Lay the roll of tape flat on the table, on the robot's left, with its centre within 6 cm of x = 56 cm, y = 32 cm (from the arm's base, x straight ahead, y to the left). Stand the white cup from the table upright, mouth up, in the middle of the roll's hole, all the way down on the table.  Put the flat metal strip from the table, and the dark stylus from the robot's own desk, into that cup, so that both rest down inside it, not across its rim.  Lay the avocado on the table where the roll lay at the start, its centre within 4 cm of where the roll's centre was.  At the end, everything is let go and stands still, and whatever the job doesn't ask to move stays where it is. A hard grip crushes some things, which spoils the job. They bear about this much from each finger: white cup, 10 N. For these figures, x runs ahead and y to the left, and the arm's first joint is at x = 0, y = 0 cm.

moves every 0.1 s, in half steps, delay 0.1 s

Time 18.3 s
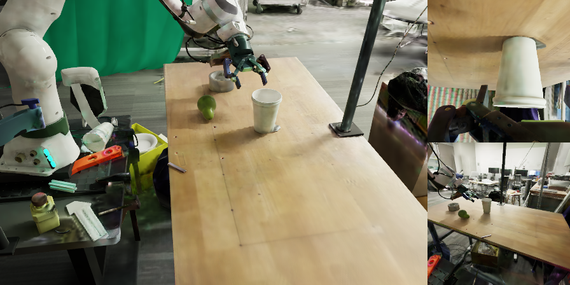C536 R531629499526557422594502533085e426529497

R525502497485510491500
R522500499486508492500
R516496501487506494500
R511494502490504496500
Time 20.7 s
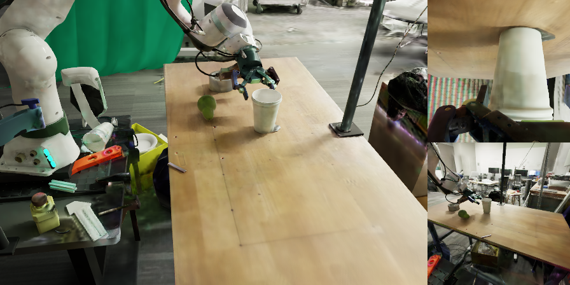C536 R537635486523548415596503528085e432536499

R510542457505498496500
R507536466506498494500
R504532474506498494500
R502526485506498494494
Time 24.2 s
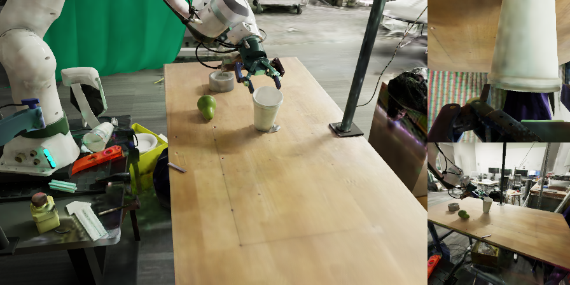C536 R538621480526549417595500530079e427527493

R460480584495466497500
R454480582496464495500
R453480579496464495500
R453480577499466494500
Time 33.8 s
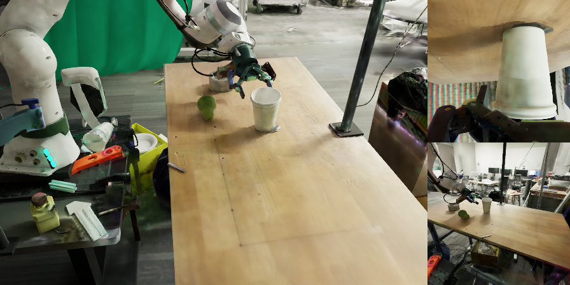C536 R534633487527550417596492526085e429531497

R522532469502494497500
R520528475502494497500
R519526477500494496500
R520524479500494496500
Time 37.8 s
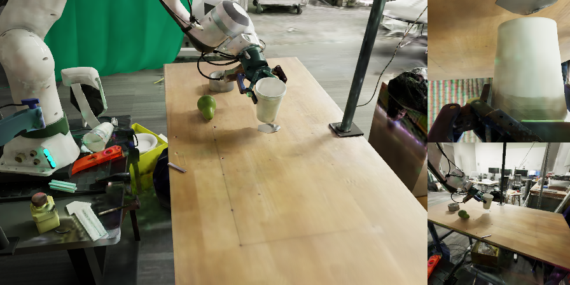C536 R541625476530549418595493530079e429528492

R483482504498504515500
R482502503497504512500
R482508503497506512500
R483508501498506511500
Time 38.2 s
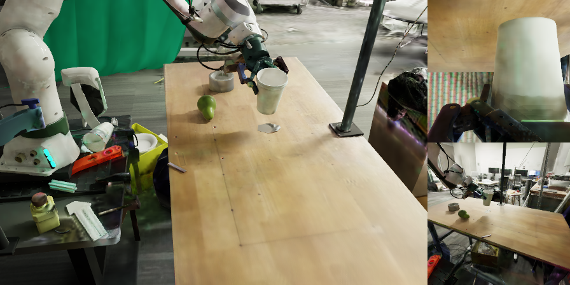C536 R540620476528550418595496531079e427525490

R489506503498504508500
R499504502
R503502502
R506500501
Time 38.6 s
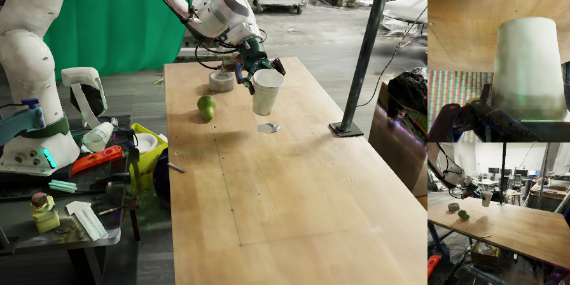C536 R538621476525550417596500529079e427525490

R506500501
R506500501
hold
hold
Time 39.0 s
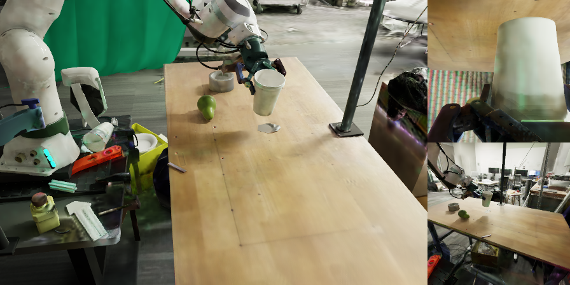C536 R539621476525550417596501529079e428526491

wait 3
R489494521500492500500
R482488545499482497500
R472484568498474496500
R463478578496468495500
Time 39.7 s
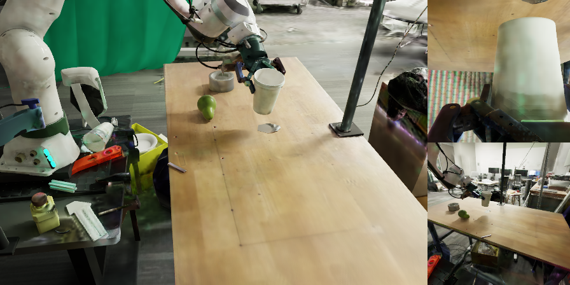C536 R538621480527549417595501531079e427526492

R458474580497464493500
R456474576498464492500
R455474573499464490500
R455478573501462491500
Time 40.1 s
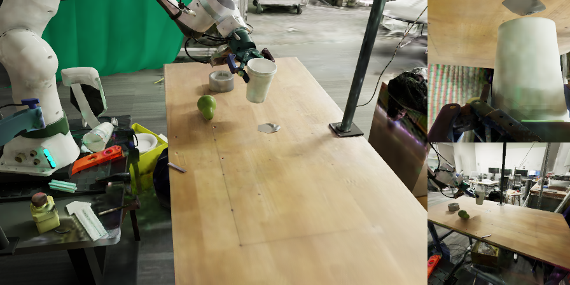C536 R533617495540546421589502546079e421522494

R457480574501462491500
R457480574504462490500
R456482576504462490500
R456482576504462490500
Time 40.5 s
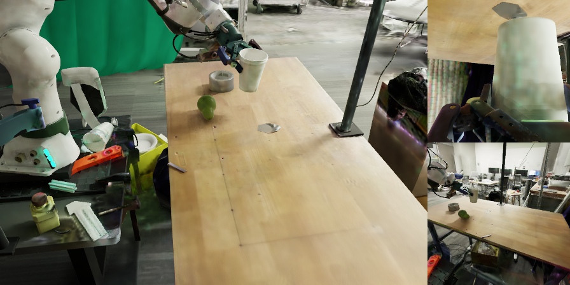C536 R529615506552543426581502558079e416519494

R456484576502462492500
R454488578502460492500
R456492579502460492500
R456494579504460493500
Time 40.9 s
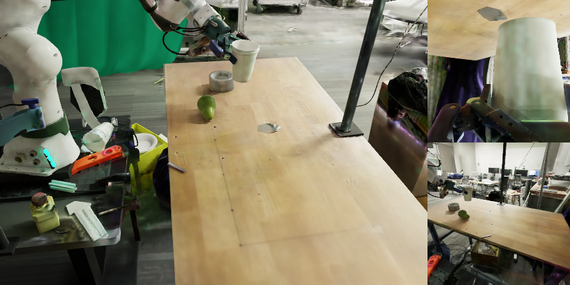C536 R524612518564541435571502571079e411516494

R453498579504462493500
R453500579504462493500
R453506579504462493500
R455512580504460493500
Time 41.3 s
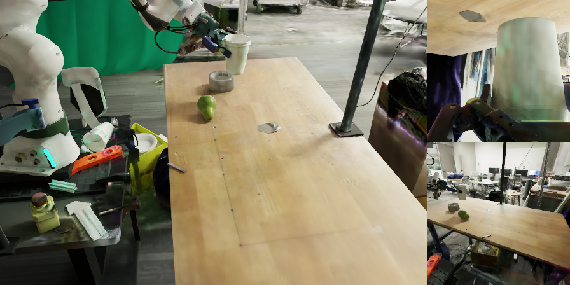C536 R519612533576538447557502582079e407515494

R465512553505470496500
R468516548505472496500
R471518543505474496500
R472520546505474496500
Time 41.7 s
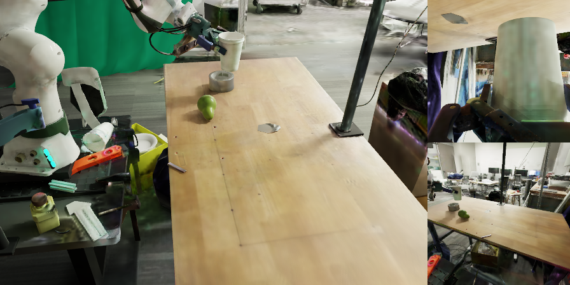C536 R515613540582536455548502588079e406515495

R475518534507478497500
R477522530507480497500
R480526525506480499500
R481528523506482499500
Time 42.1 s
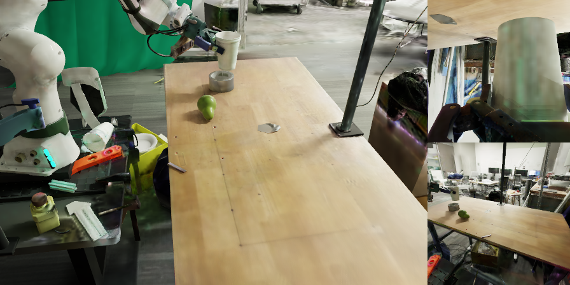C536 R513614545585535461541503591079e405515496

R482528522506482499500
R484528523506484499500
R484526523506484499500
R484526523507484500500
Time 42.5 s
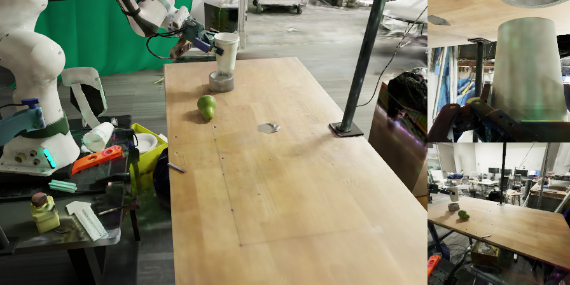C536 R512616548587534464537503593079e405515496

R482526522507484500500
R483522516507486500500
R485518512507488500500
R486516508507490500500
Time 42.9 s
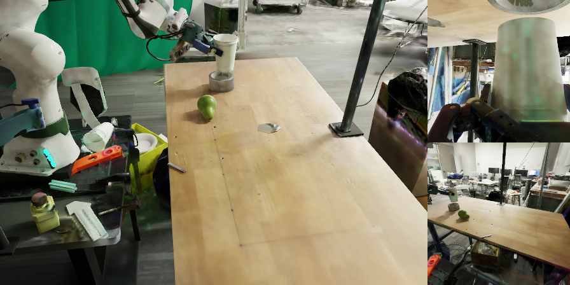C536 R511618550588533467534503594079e405516497

R486514508507490500500
R487514506507490500500
R487514506507490500500
R488512504504494500500
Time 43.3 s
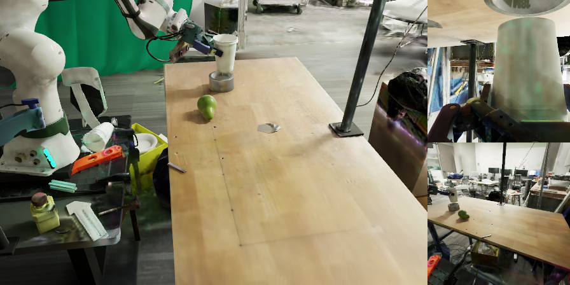C536 R511618550589533469533502595079e405516497

R491504499
R496498500
R497494501
R498492499
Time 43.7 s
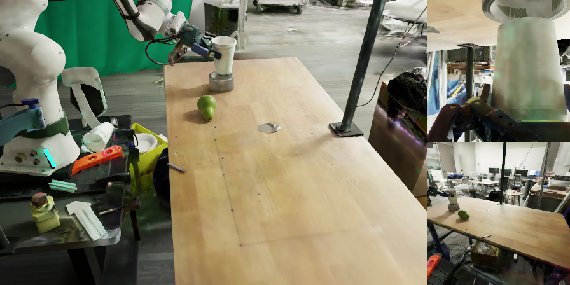C536 R510620551589534471531501595079e405515497

R498494499
hold
hold
hold
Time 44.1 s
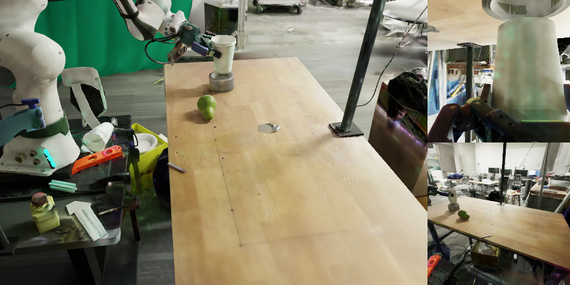C536 R510619551590534471530500595079e404515496

hold
R496518500
R493536500
R493556500
R498570503
R501560506
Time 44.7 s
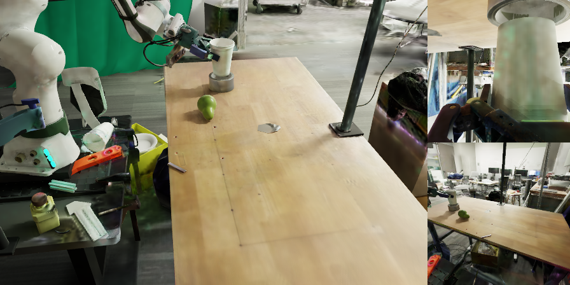C536 R508623550589535471530501595079e405516497

R505556508
R508548510
R510544511
R512536512
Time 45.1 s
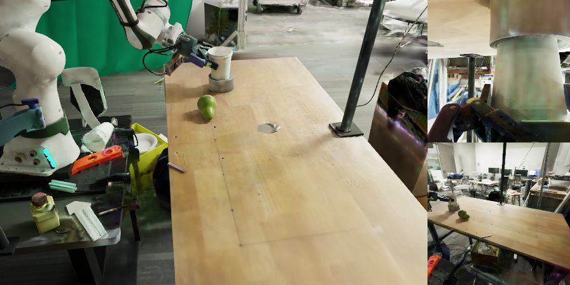C536 R507630549589535471530501595079e406518500

R513534513
R515530514
R515528514
R515528514
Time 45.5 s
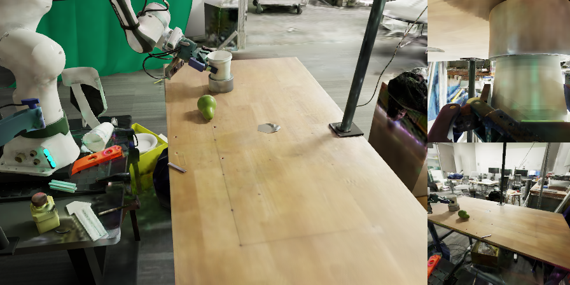C536 R507634549589535471530501595079e407520502

R515528514
R515526514
R515522514
R515518514
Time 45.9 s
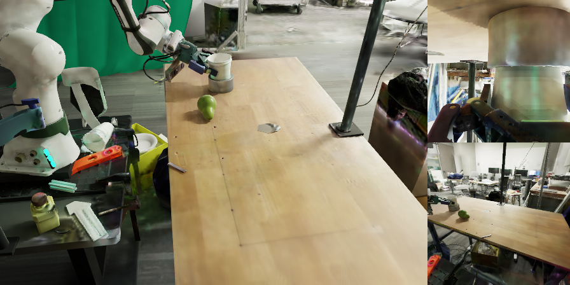C536 R507636549589535471530501595079e408521503

R513514513501500498506
R513510510501500498506
R511510509501500498505
R509506505
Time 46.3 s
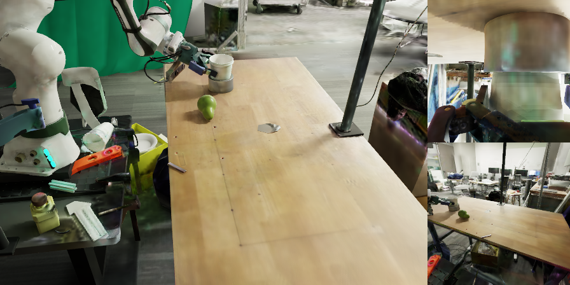C536 R507637550589535472530501595085e409522504

R508504502
R506502501
R504502500
R506502499
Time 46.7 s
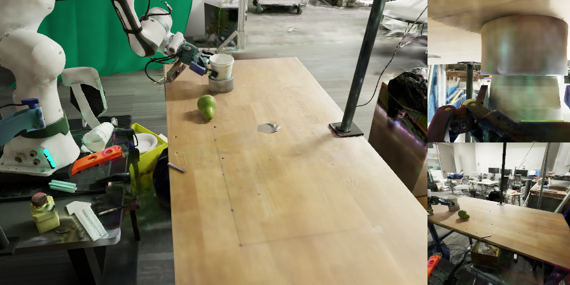C536 R508638550590535472530500595085e409523505

R504502498
hold
hold
hold
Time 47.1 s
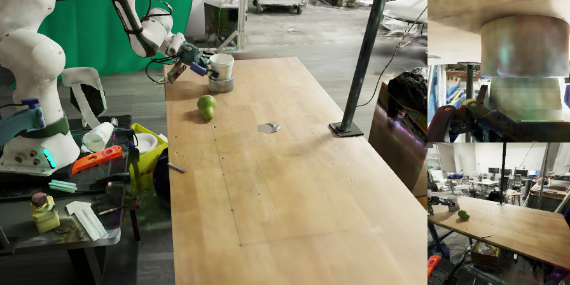C536 R509638550590534472530500595085e410523505

hold
R483496504
R467492508
R448488512
R434482511
R417472510
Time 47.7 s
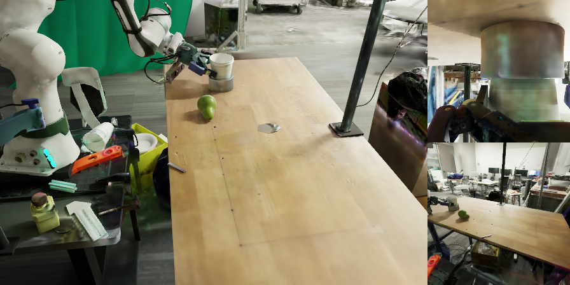C536 R505638554590535474528500596085e408523505

R403462508
R423440499506512506500
R448422489513520513500
R490414475520528522500
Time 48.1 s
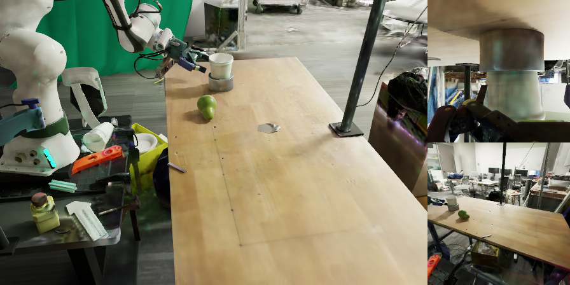C536 R496635558589536473530497595085e405521505

R518416467523530528500
R536428461527530536500
R544440459531530538500
R535454447532530539500
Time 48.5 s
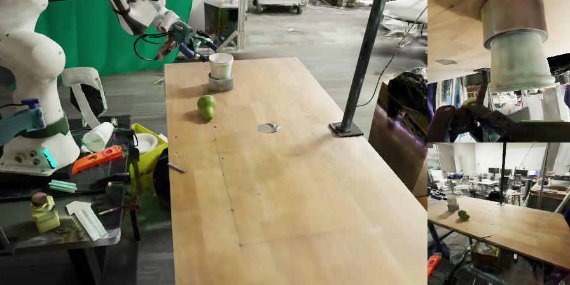C536 R501623554578552465548488587085e404514496

R524466438532528539500
R506480429532528539500
R492490425534528537500
R478500421534528537500
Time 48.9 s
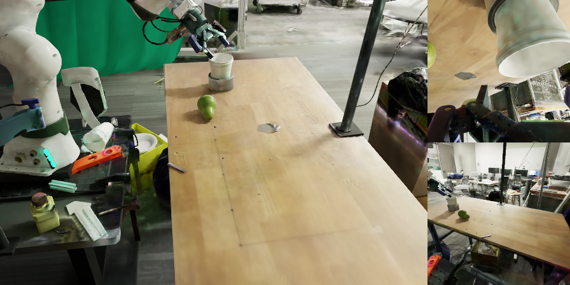C536 R506619545564568463562483576085e405511488

R466506418534526537500
R456512414534526537500
R451514416535526535500
R448516416537526535500
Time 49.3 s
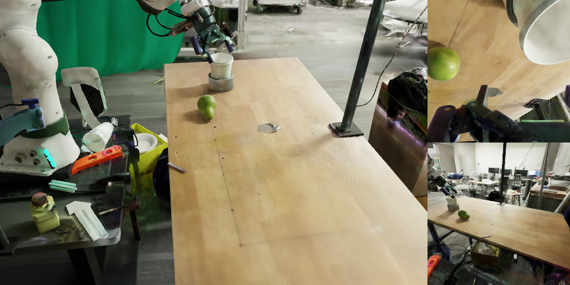C536 R506621533545582466577483562085e404508481

R446516420537526535500
R445516421537526535500
R444518423538526533500
R446516431536524529500
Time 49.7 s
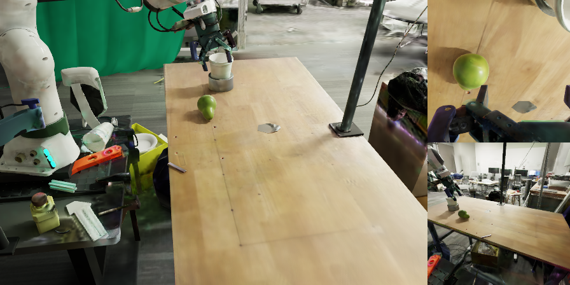C536 R502624521526593476588487545085e402506474

R448514440533522527500
R452510452529518522500
R460504473521510515500
R465502481519508512500
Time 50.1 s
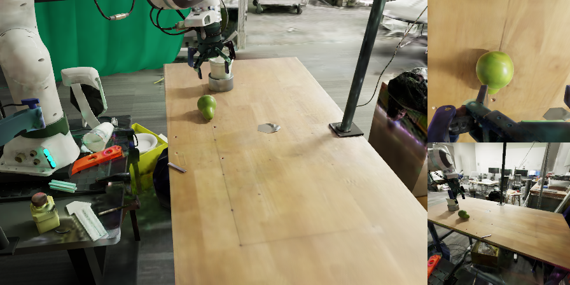C536 R499627511511598486595494532085e400505470

R465502485519506512500
R467502485519506512500
R470502484517506510500
R473500483515506509500
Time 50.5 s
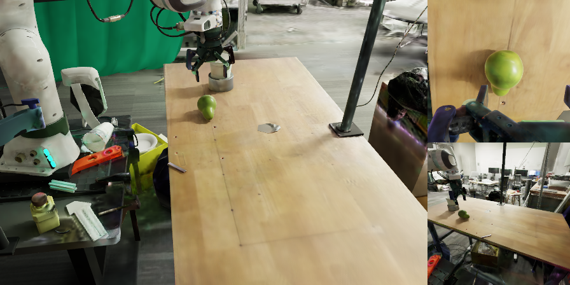C536 R497628508506599491596497526085e400504468

R472500485515504509500
R471498487515504509500
R471496489514502508500
R473494495510502506500
